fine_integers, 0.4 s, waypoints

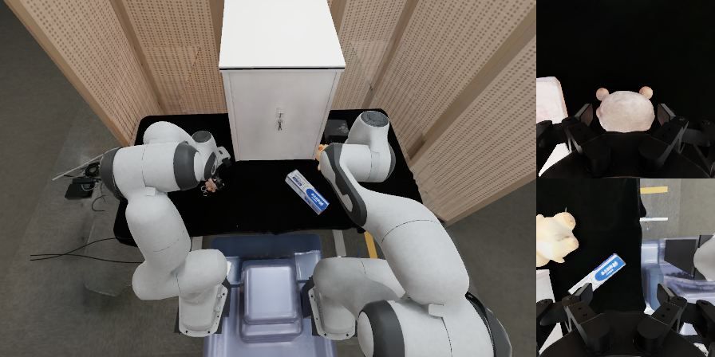R 332 -249 298, 0 0 -100, -100 0 0, 85. L 477 262 27, -1 0 -100, -81 -58 0, 85. Camera -146 19 1122, 51 -1 -86, 2 -100 2
33244,-24902,29845,-22210,22199,-12,8494,47656,26158,2708,-27954,14316,114,8490

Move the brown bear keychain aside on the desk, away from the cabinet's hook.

33241,-24902,29842,-22211,22199,-10,8492,47640,26124,2696,-27913,14338,33,4073
